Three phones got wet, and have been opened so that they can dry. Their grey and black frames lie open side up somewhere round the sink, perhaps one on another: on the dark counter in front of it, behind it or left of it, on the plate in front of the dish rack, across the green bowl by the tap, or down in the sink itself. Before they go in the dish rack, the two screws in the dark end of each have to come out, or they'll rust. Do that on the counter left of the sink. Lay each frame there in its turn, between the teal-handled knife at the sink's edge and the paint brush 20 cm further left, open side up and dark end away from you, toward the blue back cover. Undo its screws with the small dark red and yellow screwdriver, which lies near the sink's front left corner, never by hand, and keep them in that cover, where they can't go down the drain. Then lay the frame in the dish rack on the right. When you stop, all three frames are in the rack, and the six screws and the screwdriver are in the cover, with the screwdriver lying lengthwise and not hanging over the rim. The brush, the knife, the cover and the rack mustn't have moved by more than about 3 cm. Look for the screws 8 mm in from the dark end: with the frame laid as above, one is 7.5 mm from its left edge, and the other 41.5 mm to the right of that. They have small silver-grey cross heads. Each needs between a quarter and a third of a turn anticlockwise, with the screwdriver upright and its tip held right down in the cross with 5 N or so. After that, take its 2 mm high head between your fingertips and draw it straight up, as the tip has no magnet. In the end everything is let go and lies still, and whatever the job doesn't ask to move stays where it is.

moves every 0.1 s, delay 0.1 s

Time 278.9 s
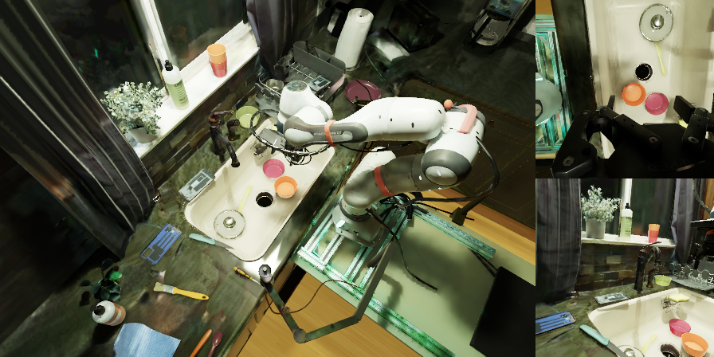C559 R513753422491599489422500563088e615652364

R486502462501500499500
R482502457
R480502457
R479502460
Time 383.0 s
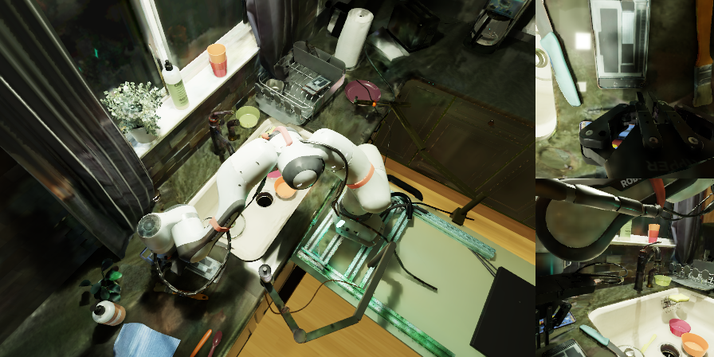C559 R413792333497600501454500411012e518684378

R513499495499497497500
R513499494498497497500
R511499495498497498500
R509499495498497498500
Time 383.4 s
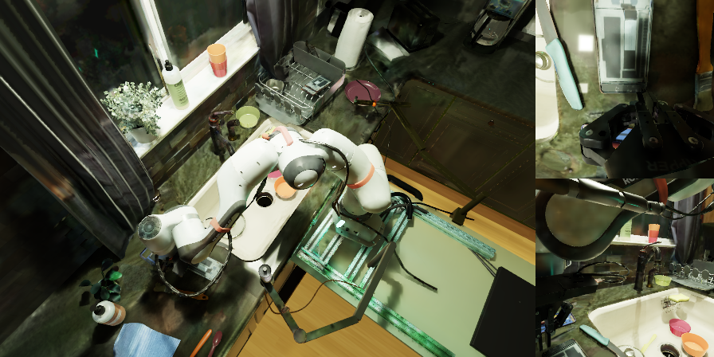C559 R415792333499600502455501411012e518683378

R508499496498498498500
R507499496498498499500
R506498496498498499500
R506498496498498499500
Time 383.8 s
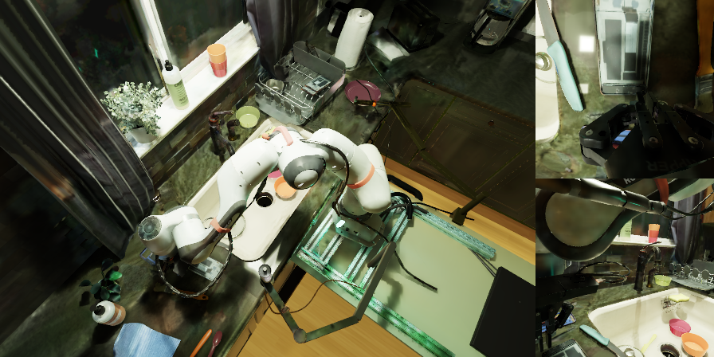C559 R416792333500600502456501410012e519683378

R505498496
R504499498
hold
hold
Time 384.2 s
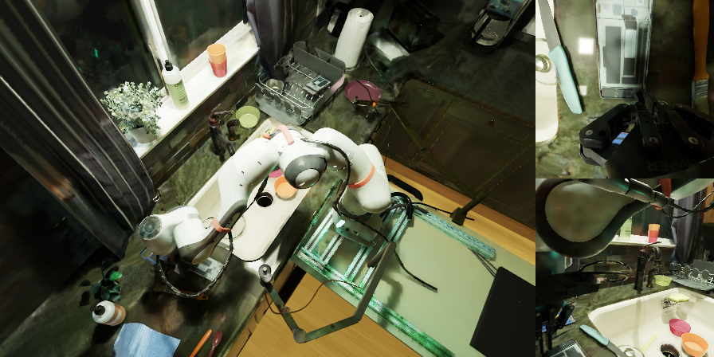C559 R418791331501600500457500410012e519682378

R498501501
R497501501
R497501500
R497501499
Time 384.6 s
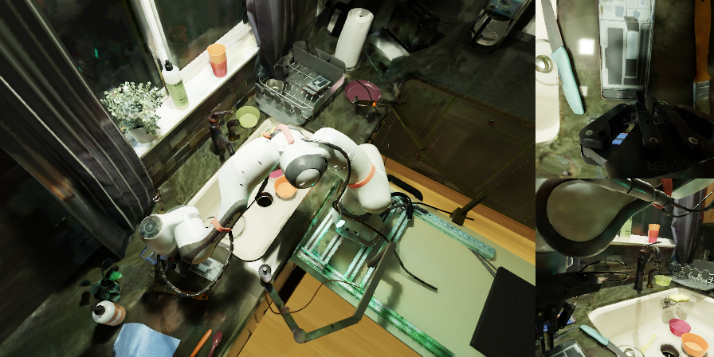C559 R418791332501600500457501410012e519682378

R498501499
R498501499
hold
hold
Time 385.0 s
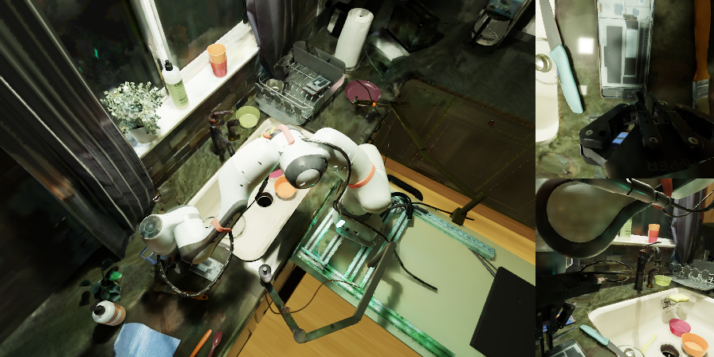C559 R417791332500600500457500410012e519682378

hold
R500504499
R499507499
R499510499
R499509499
R499509499
R498508498
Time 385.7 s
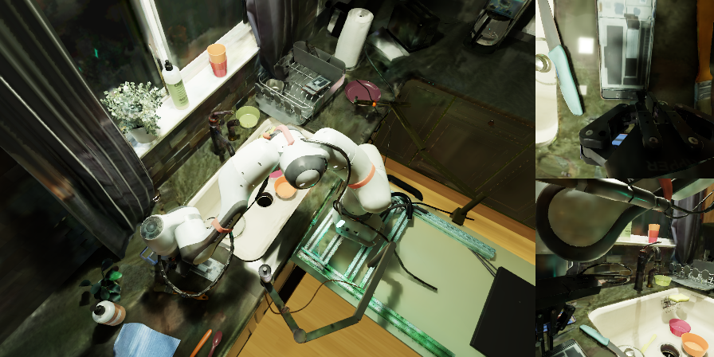C559 R418793332500600500457500410012e519682378

R498507498
R498507498
R498506498
R497505499
